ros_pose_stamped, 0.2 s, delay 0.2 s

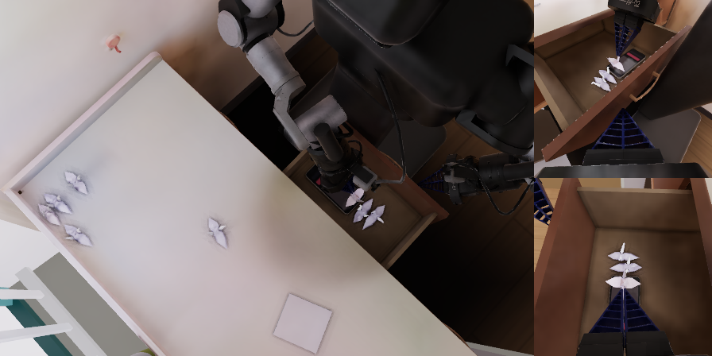R 137 111 -62, -5 58 -81, 100 8 0, 4. L 6 226 -51, 56 -56 -61, -70 -71 0, 0. Camera 469 136 1250, -15 -15 -98, -70 72 0
right_pose: {position: {x: 0.1374, y: 0.1110, z: -0.0618}, orientation: {x: -0.646, y: -0.699, z: -0.206, w: 0.225}}
right_gripper: {position: 0.0038}
left_pose: {position: {x: 0.0063, y: 0.2262, z: -0.0513}, orientation: {x: 0.829, y: -0.342, z: 0.409, w: 0.167}}
left_gripper: {position: 0.0000}

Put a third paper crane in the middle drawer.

right_pose: {position: {x: 0.1301, y: 0.1174, z: -0.0765}, orientation: {x: -0.645, y: -0.701, z: -0.206, w: 0.225}}
right_gripper: {position: 0.0037}
left_pose: {position: {x: 0.0066, y: 0.2262, z: -0.0514}, orientation: {x: 0.829, y: -0.342, z: 0.409, w: 0.167}}
